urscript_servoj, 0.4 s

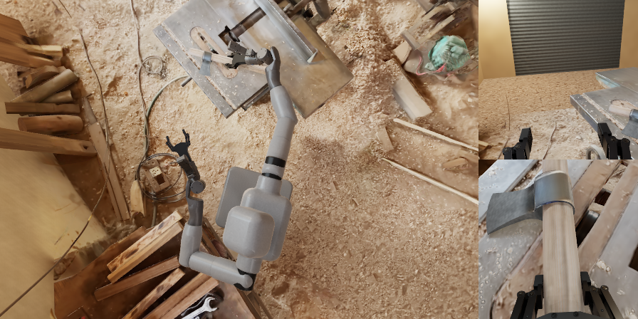R joints -8 60 39 -42 14 16 62, 346 -754 33, 77 0 -64, 0 -100 0, 39. L joints -59 6 80 -94 -59 2 31, 454 -269 256, 61 -78 8, -79 -61 3, 71. Camera 131 -154 1514, 1 -6 -100, -97 -26 0
servoj([-0.1458, 1.0438, 0.6803, -0.7336, 0.2381, 0.2834, 1.0831]) # right
rq_move(118) # right
servoj([-1.0226, 0.1070, 1.4035, -1.6417, -1.0211, 0.0318, 0.5349]) # left
rq_move(3) # left

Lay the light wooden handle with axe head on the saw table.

servoj([-0.1482, 1.0427, 0.6786, -0.7311, 0.2406, 0.2859, 1.0876]) # right
rq_move(255) # right
rq_move(0) # left
